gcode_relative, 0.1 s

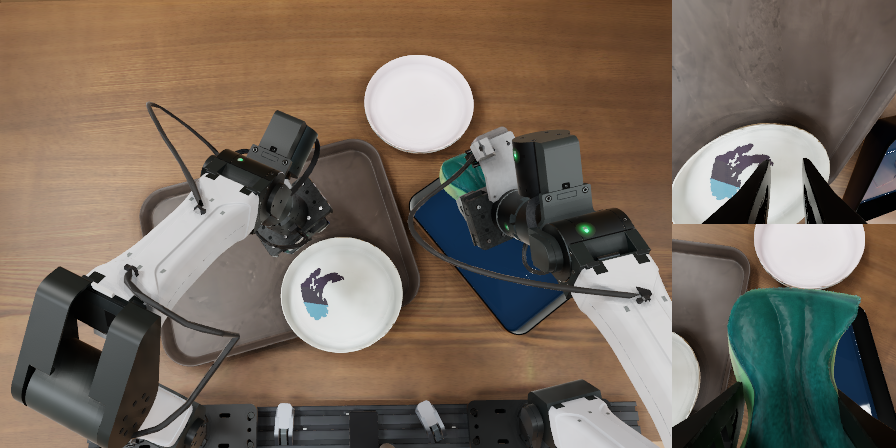R 295 -165 162, 50 21 -84, 39 -92 0, 51. L 279 67 88, 5 -30 -95, 55 -79 28, 22. Camera 32 24 890, 30 1 -95, -2 -100 -1

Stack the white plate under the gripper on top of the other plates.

T1 G91 G1 X0.0 Y0.0 Z0.0 A0.0 B0.0 C0.0 S47.3
T2 G91 G1 X-11.2 Y10.0 Z0.1 A-0.7 B0.2 C-2.6 S22.6
